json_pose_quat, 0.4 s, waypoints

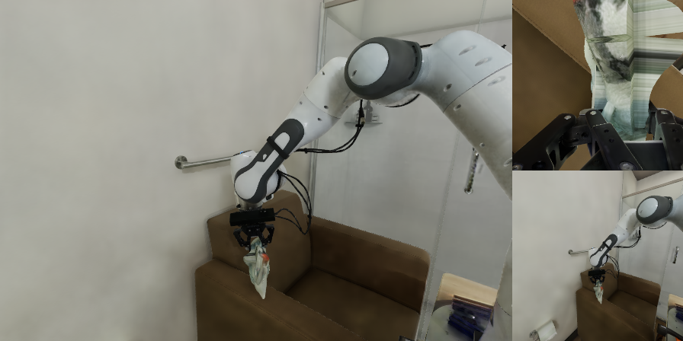R 615 -51 -14, -14 -7 -99, 75 65 -15, 40. Camera 126 529 456, 64 -74 -23, -75 -66 2
{"arm": {"position": [0.615, -0.051, -0.014], "rotation": [0.051, -0.416, -0.906, 0.062], "gripper": 0.040}}

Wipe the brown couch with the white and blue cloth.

{"arm": {"position": [0.632, -0.082, -0.019], "rotation": [0.127, -0.119, -0.985, 0.000], "gripper": 0.001}}
